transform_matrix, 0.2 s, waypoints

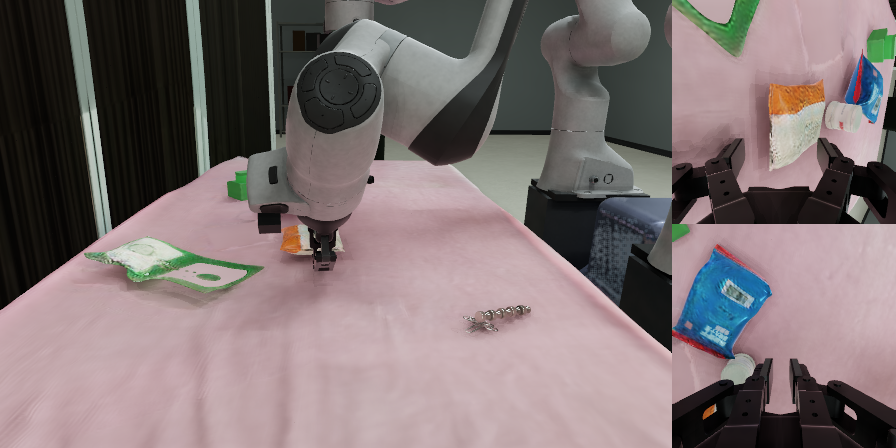R 516 -32 186, -1 0 -100, -95 -31 1, 16. L 545 258 45, 14 -76 -64, 13 -63 77, 64. Camera 470 911 266, 7 -95 -30, -100 -8 0
right matrix: 0.308 -0.951 -0.007 0.516 -0.951 -0.308 -0.003 -0.032 0.001 0.008 -1.000 0.186; gripper: 0.016
left matrix: 0.982 0.128 0.139 0.545 0.189 -0.625 -0.757 0.258 -0.010 0.770 -0.638 0.045; gripper: 0.064

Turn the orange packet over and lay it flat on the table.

right matrix: 0.250 -0.968 0.001 0.534 -0.968 -0.250 -0.003 0.006 0.003 -0.001 -1.000 0.173; gripper: 0.009
left matrix: 0.985 0.111 0.133 0.554 0.173 -0.604 -0.778 0.256 -0.006 0.789 -0.614 0.047
